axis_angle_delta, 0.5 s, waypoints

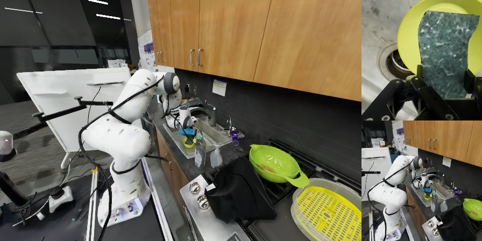R 549 380 64, 24 10 -97, -68 73 -9, 54. Camera 38 -426 760, 40 78 -47, 88 -48 -4

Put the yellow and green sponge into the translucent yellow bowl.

position: -0.1 0.0 -0.1; rotation: -0.92 -0.10 0.38 0.1; gripper: 7.4
